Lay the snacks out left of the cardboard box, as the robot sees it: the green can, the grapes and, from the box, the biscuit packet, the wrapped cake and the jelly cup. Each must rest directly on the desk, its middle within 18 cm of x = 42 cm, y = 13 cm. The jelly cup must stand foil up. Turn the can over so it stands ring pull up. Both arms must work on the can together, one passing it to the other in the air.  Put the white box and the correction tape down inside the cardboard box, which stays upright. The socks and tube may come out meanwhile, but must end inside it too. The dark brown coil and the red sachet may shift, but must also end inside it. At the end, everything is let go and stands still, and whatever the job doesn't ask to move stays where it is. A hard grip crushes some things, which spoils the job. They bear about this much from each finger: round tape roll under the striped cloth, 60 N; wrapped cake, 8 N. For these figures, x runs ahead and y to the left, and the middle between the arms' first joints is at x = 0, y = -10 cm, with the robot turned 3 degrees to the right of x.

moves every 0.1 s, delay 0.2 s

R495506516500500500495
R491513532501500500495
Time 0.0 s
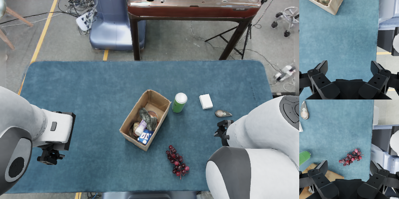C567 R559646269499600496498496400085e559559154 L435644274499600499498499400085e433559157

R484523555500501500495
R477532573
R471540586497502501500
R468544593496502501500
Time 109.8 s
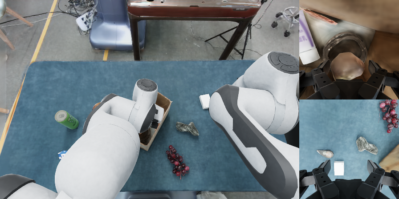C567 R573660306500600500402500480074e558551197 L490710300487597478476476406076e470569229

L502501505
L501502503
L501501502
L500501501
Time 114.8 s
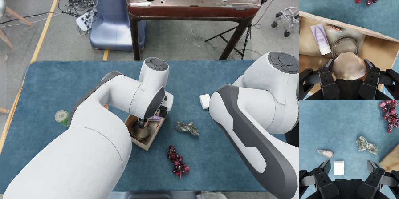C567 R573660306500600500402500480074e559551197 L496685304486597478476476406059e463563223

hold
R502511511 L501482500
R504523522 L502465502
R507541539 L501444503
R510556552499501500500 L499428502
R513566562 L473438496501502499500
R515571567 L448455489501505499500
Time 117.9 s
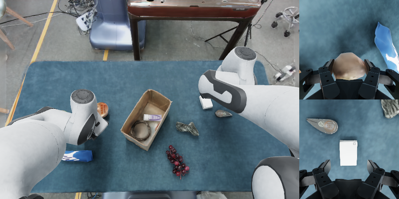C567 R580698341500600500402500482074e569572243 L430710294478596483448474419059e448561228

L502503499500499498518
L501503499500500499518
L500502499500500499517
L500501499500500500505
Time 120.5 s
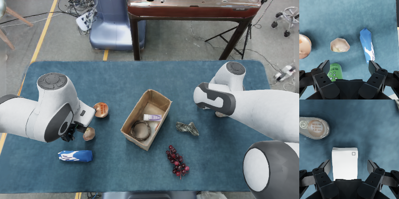C567 R578717339498600500402498483074e571579250 L426678291486598486474482405077e427552201

R505505511 L477427454513470495500
R505505510499499498460 L480440461511475497500
R505506509499499498460 L482452467509479499500
R505506507499500498460 L488471476506487500500
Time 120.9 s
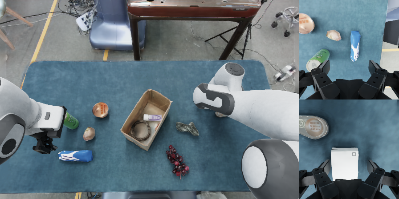C567 R578718340498600501402498482073e571580251 L419656280498600494505494400077e413556171

R503506504499500499460 L493486483503492501500
R502505502499500500460 L497495488501496502500
R501504500499500500460 L498499491500497503500
R501504499499500500460 L498499492500498503500
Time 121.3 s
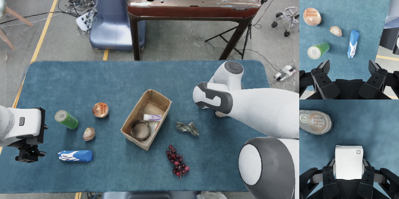C567 R579718342500600501402500482048e570582252 L416647275501600500518500402077e412562157

R501504499 L497498493501498503500
R501504499 L496497493
R500504499 L496497494
R500504499 L497497495
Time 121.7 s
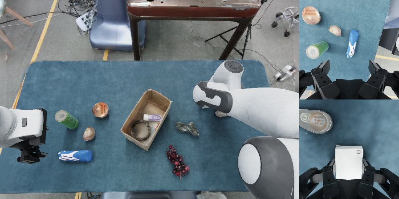C567 R580718342500600500402500481048e570582252 L416647274500600499520499402077e412562157

R500504499 L499498497
R500504499
R500504499
R500504499
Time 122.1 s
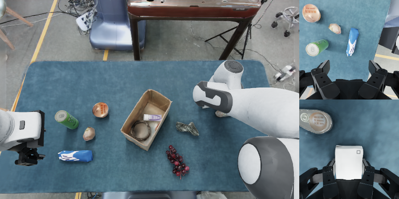C567 R580718342500600500402500481048e570582252 L415646273499600501520501402077e412564154

R500504499
R500504499
R500504499
R500504499
R500504499
R500504499
R500504499
R500490498
R499476498
R491456494500498500490
R482437490500495500490
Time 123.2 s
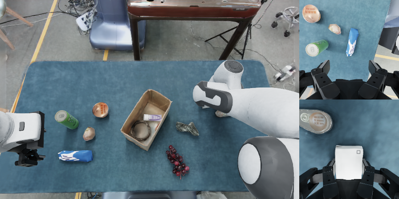C567 R580718342500600500402500481048e570581252 L415646272499600501520501402077e411564153

R469416483500492500490
R460402476501489501490
R455395468501487501490
R455396461501486501490
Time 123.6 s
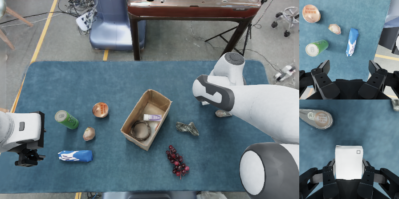C567 R574703344501600499403500477048e567575245 L415647272499600501520501402077e411564154

R448408454500483501490 L500500502
R440422450500481501490 L500499502
R427449445500477502490 L499499502
R417472442500475502490 L499498501
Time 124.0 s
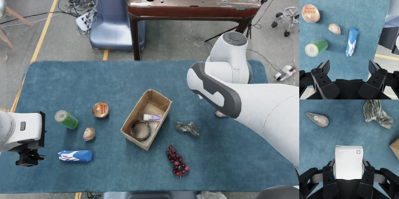C567 R562678340502600500406501465048e563564233 L416647273499600500520501402077e412564154

R413488440500473502490 L499498501
R412495439499473502490
R414495441500473503490
R417493443501473503490
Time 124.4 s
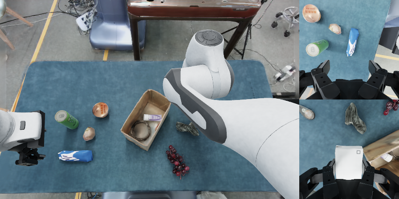C567 R538670328502600499418501443048e556558222 L415647273498600501520501402077e412564154

R420494445501473503490
R423495446501474503490
R441511454501479503490
R458526463501484503490
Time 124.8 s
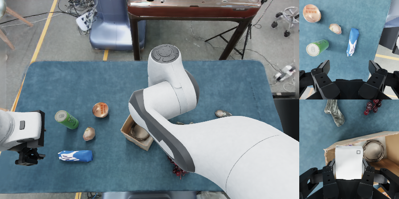C567 R510671316503600499436501423048e551556218 L415646273498600501520501402077e412563154

R481543474501490503490
R496555483500494502490
R504563490500496501490
R505566493
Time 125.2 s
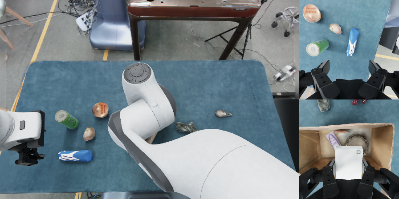C567 R495677307501600500448500415048e548557218 L415646273498600501520501402077e412563154

R504560494
R502553494
R501544494
R501537494
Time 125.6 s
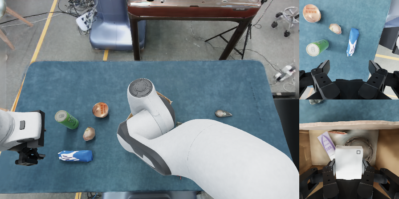C567 R496697306500600499451499413048e546562229 L415646273498600501520501402077e412563154

R500528495
R500521496
R499510497
R499501498
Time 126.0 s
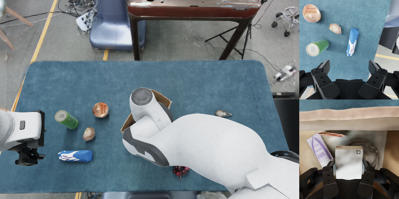C567 R497711305500600498451498413048e545568237 L415647273498600501520501402077e412563154

R500499498
R500500497
R500500497502501501520
R500500497502501501520
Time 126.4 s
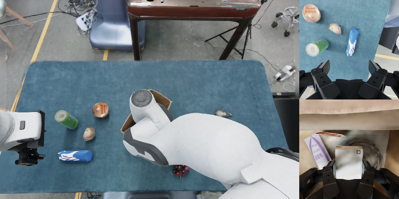C567 R497712305501600498451499413048e544569238 L415647273498600501520501402077e412563154

R500500497501501501520
R501500495501500500514
R502498496
R503497497
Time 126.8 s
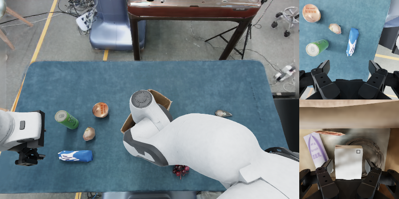C567 R496712306500600500450500413067e544569238 L415647273498600501520501402077e412563154

R502496498
R502496499
R501495499
R501495499
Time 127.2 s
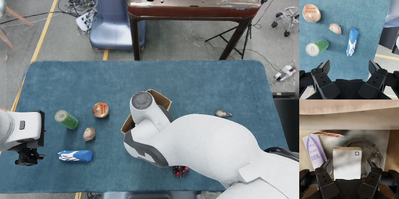C567 R496713305500600500450500413068e544569238 L415647273498600501520501402077e412563154

R501495499
R501496499
R501496498
R501498498
R501499499
hold
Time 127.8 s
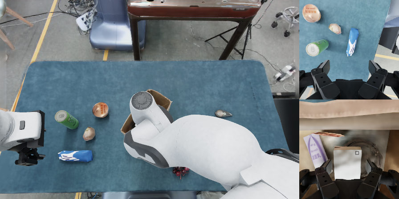C567 R496712305500600500450500413068e544568237 L415647273498600501520501402077e412563154

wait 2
R501485500
R500468500
R500449500
R499434499
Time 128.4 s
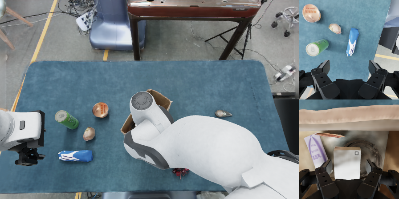C567 R497711305500600501451501413068e544567236 L415647273498600501520501402077e412563154

R498427497
R499425496498499503500
R501428496497499503500
R501431497497498503500
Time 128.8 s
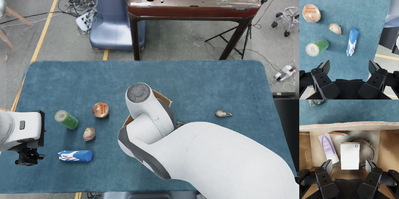C567 R497690306503600502449503414068e546560224 L415647273498600501520501402077e412563154

R520447502497496503500
R537462507497493504500
R559481513497491504500
R575495515497489504500
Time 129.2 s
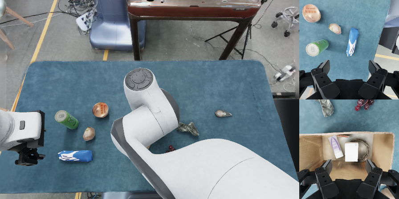C567 R502672306504600503451504413068e549555212 L415647273498600501520501402077e412563154

R583503515497489504500
R583505513497488505500
R579503513498488505500
R577501515499488505500
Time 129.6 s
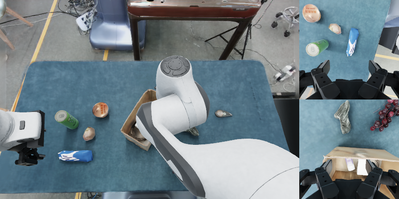C567 R524670311504600501458503409068e553553209 L415647273498600501520501402077e412563154

R575505516499488505500
R574511517500488505500
R570525518500488505500
R567540521500488505500
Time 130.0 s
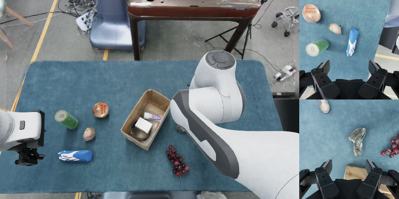C567 R551671315504600500468501405068e558554210 L415647273498600501520501402077e412563154

R565553523500488505500
R564562525499489504500
R562562526499490504500
R561559528499490504500
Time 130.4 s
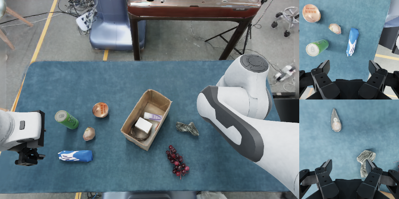C567 R574678317503600500478501402068e562555215 L415647273498600501520501402077e412563154

R551549528500491504500
R543541527500492504500
R525528523501494504500
R511517520501496504500
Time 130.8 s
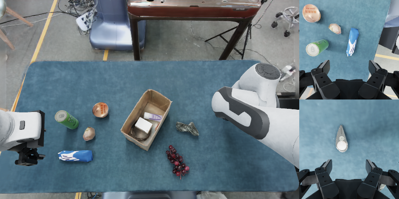C567 R592693320503600499486499401068e568561227 L415647273498600501520501402077e412563154

R502510517501497504500
R498507514501498504500
R497507512501498504500
R497508511501498504500
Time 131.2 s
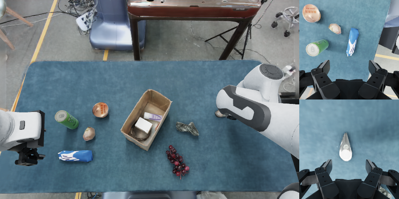C567 R597696322503600499488499401068e571564232 L415647273498600501520501402077e412563154

R497508510501498503500
R499507508
R501505505
R501502502
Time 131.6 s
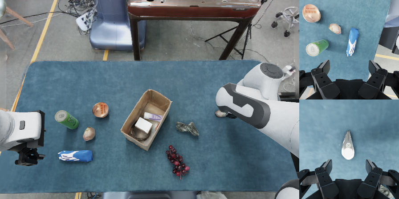C567 R596697324501600499490500401068e571565233 L415647273498600501520501402077e411563154

R502500501
R501498499
R500497499
R499498499
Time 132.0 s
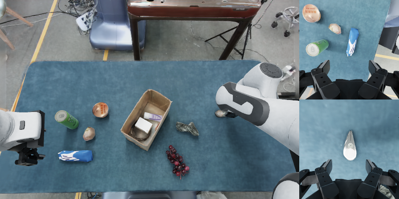C567 R597699326500600500490500400068e572566235 L415647273498600501520501402077e411563154

R498498498
R499498498
R499498498
R500498498
R500498498
R499515497
R499531497
R499545497
R500556497
R500554499
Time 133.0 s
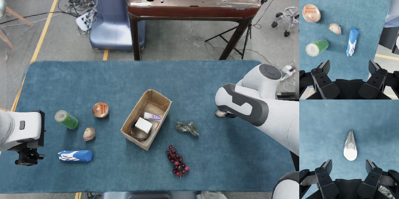C567 R597701326500600501490501400068e573567236 L415647273498600501520501402077e411563154

R501548500
R502532502
R502518504
R503508506
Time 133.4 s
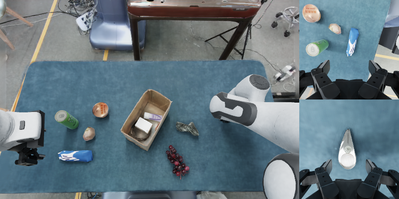C567 R596715324500600500490500400068e574572242 L415647273498600501520501402077e411563154

R503503506
R503503505
R503504504
R502505503499500500460
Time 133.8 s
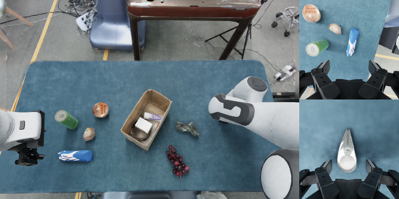C567 R596717324500600500490500400068e575574244 L415647273498600501520501402077e411563154

R502505502499500500460
R502504501499500500460
R501503500499500500460
R501501500499500500463
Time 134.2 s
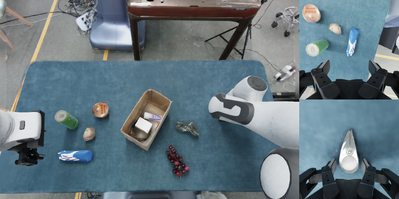C567 R596718325500600501490501400044e575574244 L415647273498600501520501402077e411563154

R500501499499500500463
R500501499499500500463
hold
hold
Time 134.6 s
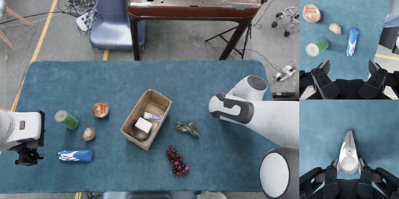C567 R597718325500600500490500400037e575575245 L415647273498600501520501402077e411563154

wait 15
R499487498
R498473498
R484456496500502500490
R470440495501504500490
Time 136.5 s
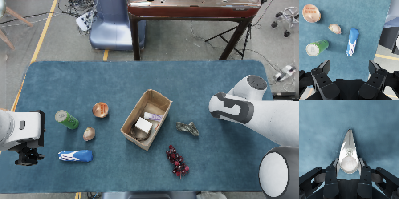C567 R597718325500600499490499400037e575575244 L415647273499600501520501402077e411563154

R452422493502506499490
R439411488503507499490
R431407482503507499490
R430407477503508499490
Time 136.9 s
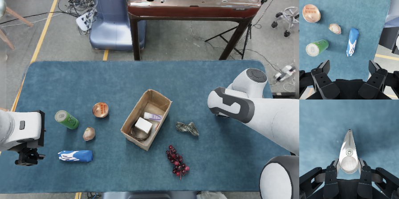C567 R590708326499600497487497401037e571570239 L415647273499600501520501402077e411563154

R431411475503508500490
R434415475503508500490
R428432474503509500490
R421447474503511500490
